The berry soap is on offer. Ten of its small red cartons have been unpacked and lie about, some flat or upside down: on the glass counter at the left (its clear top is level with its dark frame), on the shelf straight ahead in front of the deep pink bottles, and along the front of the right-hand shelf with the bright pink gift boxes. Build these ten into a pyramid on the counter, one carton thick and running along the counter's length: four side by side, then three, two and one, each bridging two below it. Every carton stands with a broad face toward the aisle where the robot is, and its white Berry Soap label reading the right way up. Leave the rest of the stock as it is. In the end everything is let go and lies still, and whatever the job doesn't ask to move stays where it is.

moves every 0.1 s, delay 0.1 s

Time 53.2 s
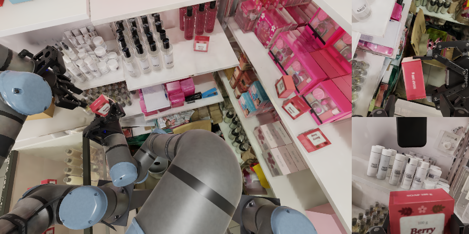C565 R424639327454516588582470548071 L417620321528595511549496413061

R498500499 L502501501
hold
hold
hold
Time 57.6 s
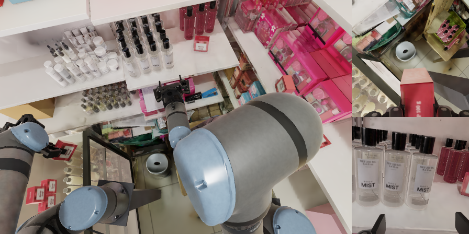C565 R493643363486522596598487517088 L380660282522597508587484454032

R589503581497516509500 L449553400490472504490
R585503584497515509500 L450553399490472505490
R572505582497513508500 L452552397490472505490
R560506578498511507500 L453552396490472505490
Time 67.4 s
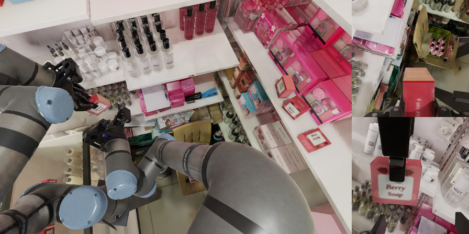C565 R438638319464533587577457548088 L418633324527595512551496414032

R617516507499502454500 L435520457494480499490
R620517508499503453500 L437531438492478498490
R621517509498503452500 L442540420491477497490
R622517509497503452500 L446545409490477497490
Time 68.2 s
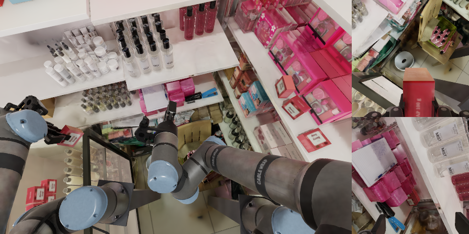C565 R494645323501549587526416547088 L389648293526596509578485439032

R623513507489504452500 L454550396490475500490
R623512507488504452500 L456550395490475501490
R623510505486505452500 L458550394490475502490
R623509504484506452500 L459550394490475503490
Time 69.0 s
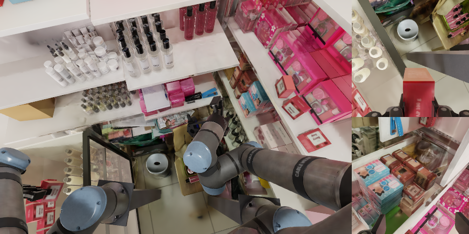C565 R553650327548547574466432565088 L367672243520598503596481479032

R621502486472509455500 L464546392491475507490
R619498479470509453500 L462546395492475508490
R608497473472509456500 L454544412494476509490
R597496470473509460500 L445542427496476511490
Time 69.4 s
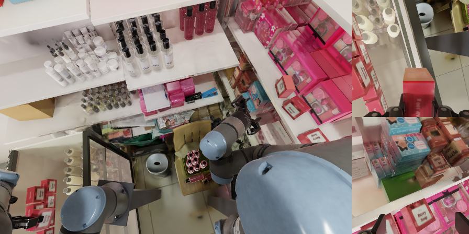C565 R583651326569539560451465580088 L358684217514599499599486501032

R579499476479508470500 L440540450498479512490
R563502484484506478500 L438540468500481512490
R543503490490504487500 L450538482501486510490
R526503495494503493500 L461536491501490508490
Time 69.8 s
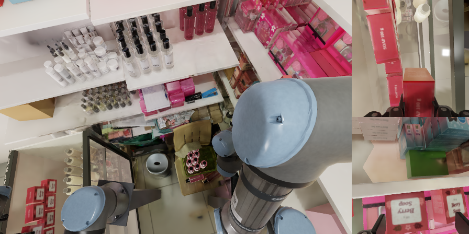C565 R603650320583528549450494587088 L344694204505600498598495519032

R514502498497501496500 L475527497501494505490
R507501499 L485518499501497503490
R503501500 L492510500
L496504500
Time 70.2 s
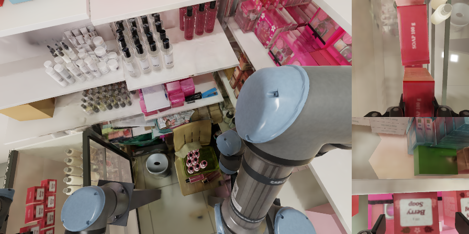C565 R608650319584526547452499588088 L338700202501600499597499525032

L497502500
L498500499
hold
hold
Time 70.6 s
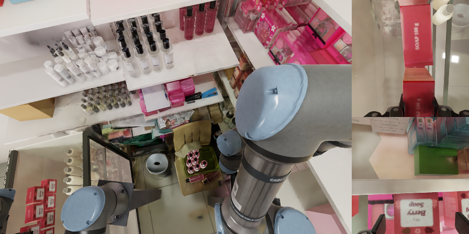C565 R608651319585525547452500587088 L337702202500600500597500525032

hold
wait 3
R512502505500498500500 L500504504
R525505511500495500500 L499507506
R533507516500495500500 L499509507
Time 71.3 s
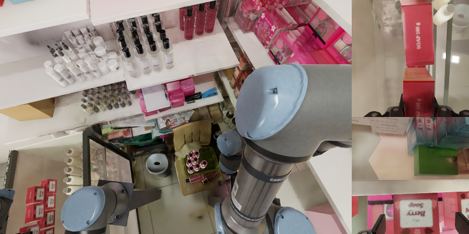C565 R608651320584526547451500587088 L336701202500600500597500525032

R537509519500496500500 L499511508
R533508517 L500510506
R529508516 L500509504
R520505510500499500460 L501507502500500500521
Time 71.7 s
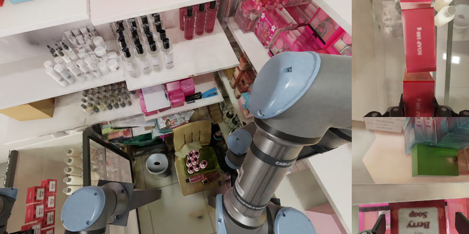C565 R617653324583526550448500585088 L336704204500600500597500525032

R512503506500500500460 L501506501500500500521
R506502503500500500460 L501504501500500500522
R503501501 L501503501500500500521
R501489501500500500460 L502488502500500500520
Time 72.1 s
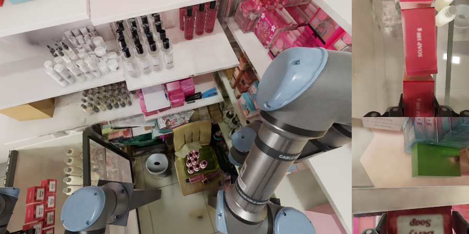C565 R620654326582526551448499585076 L336705204500600500597500525041

R500477500500500500460 L502473503
R488471503503496502460 L509462514499502498508
R476468506506493505460 L515454524498504497508
R452476513511486509490 L528453543497507495508
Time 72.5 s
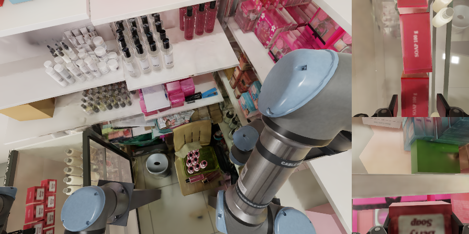C565 R620650327582526551447499585070 L337700205500600500597500525053

R432485520515481512490 L539454558496510494508
R413496527515475512490 L551458571496512493500
R400503532514472512490 L558460579496514492500
R391510533510469507490 L563463583496515492500
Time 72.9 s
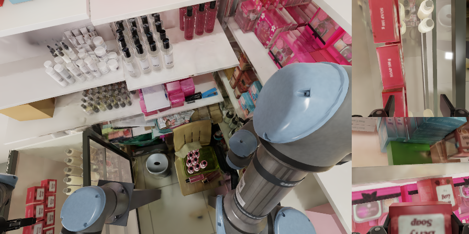C565 R605646331571526565436485575070 L344689218505600497598496518061

R386516533506467503490 L566465585496516493500
R383521526503464500490 L568467585497517493500
R381524519501463498490 L569468585497517494500
R380527509500461497490 L571468584497517495500
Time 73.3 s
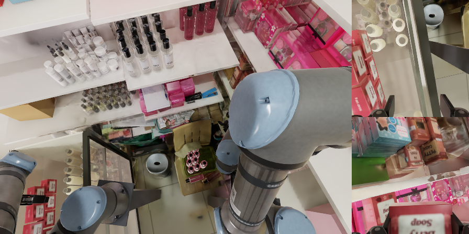C565 R582648338553524581421478557070 L357681237510599494599491507061

R380528501499460497490 L572468583498518495500
R379529496499459496490 L574467581498518497500
R379529493499459496490 L575465580499518498500
R379530492500459495490 L576464578499518499500
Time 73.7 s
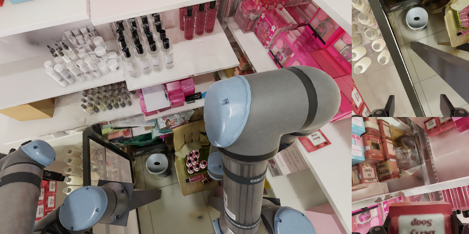C565 R549656341520524595405480525070 L376672260513599490599486491061

R380530491501459495490 L577463577500517500500
R380530489502459495490 L579462575501517502500
R380531488502459495490 L581461574501517503500
R381531486503459495490 L583461572503517505500
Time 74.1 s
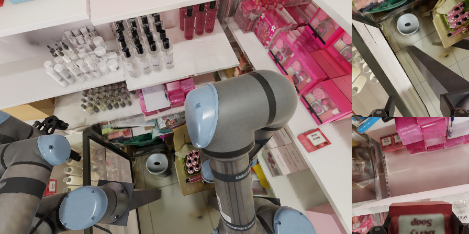C565 R520663339488524596402484491070 L394663280511599488596486476061

R381531485504459496490 L584461571503517506500
R381530483505459496490 L586463570505517507500
R381530482506460497490 L587464569506517508500
R381525480506460497490 L587466568507517509500
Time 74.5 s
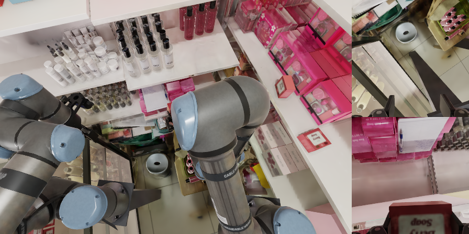C565 R491670336456522587410488458070 L413654297505599489592491463061

R381520478507461498490 L587468567508516510500
R388510477507465499490 L581475561509515510500
R396502477506468500490 L574481556509513510500
R414495479505475500490 L558495543508510508500
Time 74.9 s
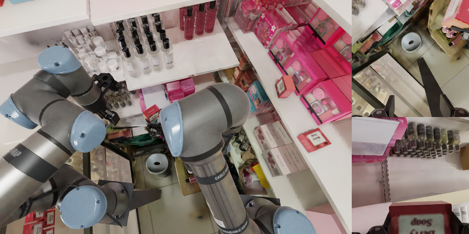C565 R463675331431519570428493431070 L433647313496600495587501450061

R430490482504480501490 L543507533507508507500
R453491487503487501490 L527510521505505504500
R471492492502492501490 L516509513503503503500
R484494495502496500490 L508505507
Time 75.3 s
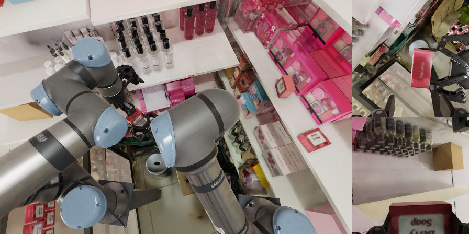C565 R445674326420516557442495419070 L445647322490599501583509444061

R492497498 L504503503
R496498499 L502502501
R499498500
hold
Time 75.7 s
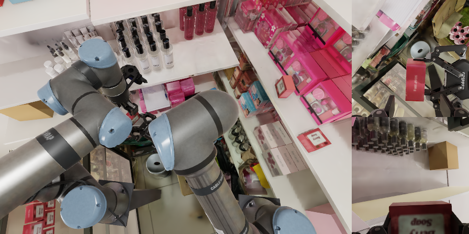C565 R442673325418516555444496417070 L446648324489599502582511444061

hold
hold
hold
hold
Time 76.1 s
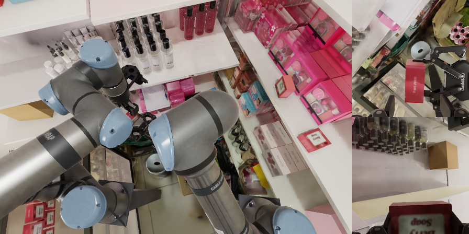C565 R442673325418516555444496417070 L447648324488599503582511444061

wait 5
L499513501
L498527502
L497541502499501499500
L496550502
L496549502
L496545501
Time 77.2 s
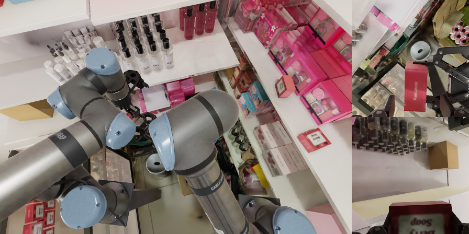C565 R442673325418516555444496418069 L446654324489599502582511443061

L496536501
L497529501
L498519500500500500460
L499511500500500500460
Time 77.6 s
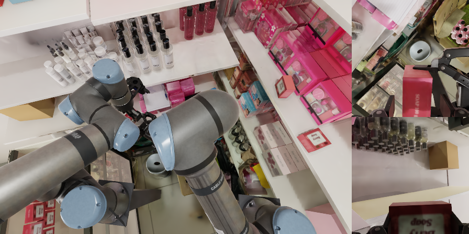C565 R442673325418516555444496418069 L445665324489599502581510443061

L499506500500500500460
L500503500
L500501500500500500460
L500501500500500500464
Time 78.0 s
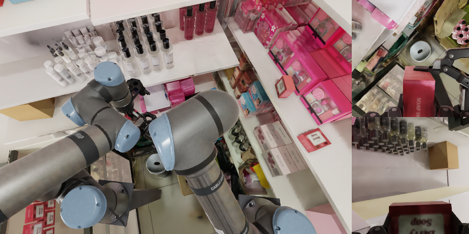C565 R442673326418516555444496418069 L445667324489599502581510443034

L501501500500500500467
L500501500500500500467
R500500499500500500519 L500501500500500500467
R500500499500500500519
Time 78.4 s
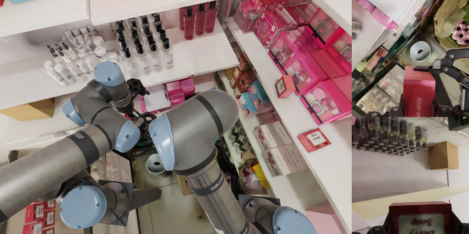C565 R442673326418516555444496418069 L445667324489599502581510443032

R513497491500500500519
R526495483500500500519
R551491483495507499519 L499489499
R571489486491514498507 L497477498500499500490
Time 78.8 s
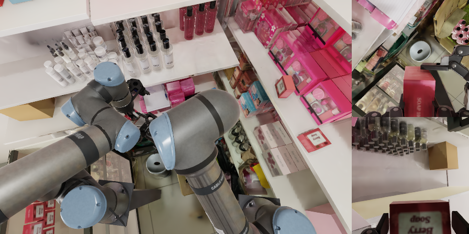C565 R443673324418516555444496418081 L445667324489599502581510443032

R591485498485526497500 L481474494499497499490
R604482508480535497500 L465474491498495498490
R612477519477544497500 L442484480497491497490
R616474526475549498500 L423494470496488496490
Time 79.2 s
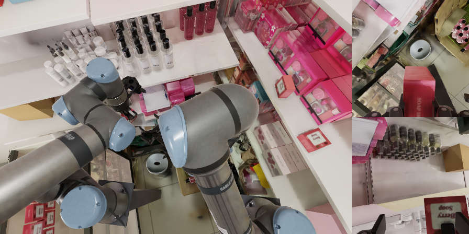C565 R464669323430524567429489430088 L441662323490599501583509444032

R618472530475553499500 L411502456495484495490
R619471531476556500500 L405509444495482494490
R620471531479557501500 L403513436495481493490
R621471530480558501500 L404516430495480493490
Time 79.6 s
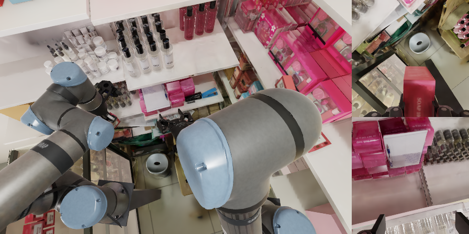C565 R491663331463541583407479469088 L420662314494600496589504455032

R621470528482558501500 L406518427496479493490
R621469527483558501500 L407519424497479494490
R620467525485559500500 L408518422498479495490
R620466524485559500500 L409518421499479496490
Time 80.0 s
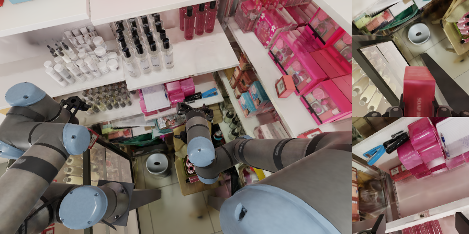C565 R517657338499554584404477514088 L399665299499600492595498468032

R620465521486559499500 L410517419500479498490
R620463519486559499500 L411516418501479499490
R620463517487558499500 L412516416501479500490
R620463515487558499500 L413515414502479501490
